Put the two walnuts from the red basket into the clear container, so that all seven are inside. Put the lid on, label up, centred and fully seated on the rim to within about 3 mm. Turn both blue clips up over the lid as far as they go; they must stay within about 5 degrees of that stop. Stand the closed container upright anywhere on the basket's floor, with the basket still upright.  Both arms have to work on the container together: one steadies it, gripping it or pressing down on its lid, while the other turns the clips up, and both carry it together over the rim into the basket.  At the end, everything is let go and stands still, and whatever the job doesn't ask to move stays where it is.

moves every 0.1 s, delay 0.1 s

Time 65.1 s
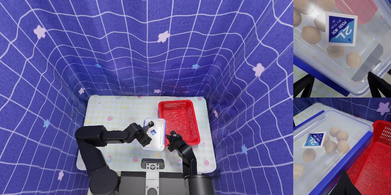C563 R533772324449552569583510555000e574794230 L500772318529596497560480422081e411738318

R529500539499510505500 L564496529501501496500
R529499539499509505500 L565494529501501496500e557487531
R528499539499509506500e512498527 L566493528501502496500e557481529
R523499536499508506500e511498527 L562491527503503497500
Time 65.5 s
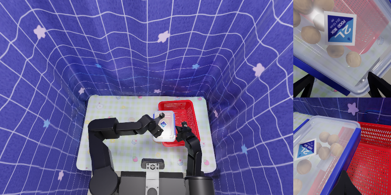C563 R548773337460552576591515538000e577794237 L516773330529596497563479425081e426736326

R519499533499507504500 L560493521502502496500
R510499525499505504500 L551494513501502496500e543486514
R504497520500503504500 L545491508501504496500e537480513
R493496510501499503500 L533488500503506497500
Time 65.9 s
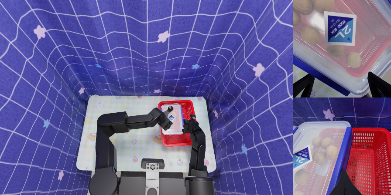C563 R562774349470553580595520522000e580794245 L529773341529596499566479428081e439730331

R488495504502497502500 L528490492502505496500
R485496500502496502500 L525492487502506496500
R485496500502496502500e501500502 L524492487502506496500
R485496500502496502500e501500502 L524491487501506496500
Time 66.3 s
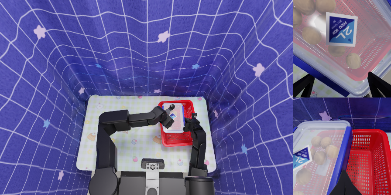C563 R563774350471552581596521521000e580794246 L531773343529596500567480428081e441727333

R484497499501495501500 L524491486501506496500
R484497498501495501500 L524491487501506496500
R484497498501495501500 L524491487501506496500
R490502501499495500500 L530496489501506496500
R495507505496495499500 L536500492501505496500
